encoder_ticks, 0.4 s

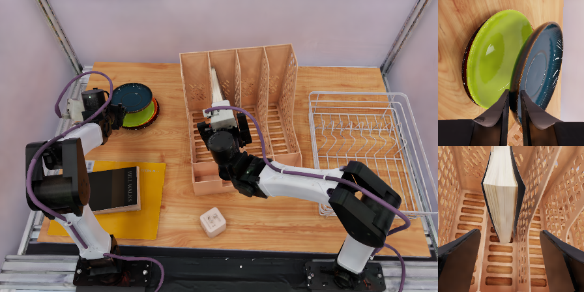R joints 57 99 61 22 49 1, 358 10 192, 98 11 -18, 15 -97 20, 69. L joints 8 101 57 5 -4 -74, 474 345 97, 76 17 -63, 65 -19 74, 8. Camera -172 8 961, 52 2 -86, 2 -100 -1
2700,3178,2739,2303,2610,2061,69,2134,3197,2702,2110,2007,1204,8

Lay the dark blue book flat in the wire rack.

2678,3211,2755,2323,2586,2064,69,2138,3209,2680,2146,2014,1206,0
